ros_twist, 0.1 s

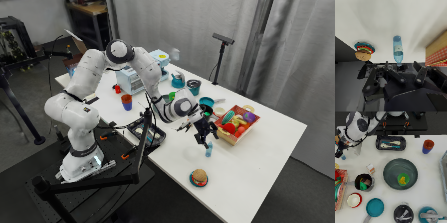R 497 -444 105, -1 -72 -70, 100 -4 3, 88. Camera -199 -748 977, 55 51 -66, 68 -73 0

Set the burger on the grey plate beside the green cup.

twist: {linear: {x: -0.110, y: -0.059, z: 0.114}, angular: {x: 0.36, y: -0.22, z: -0.81}}
gripper: {position: 0.088}
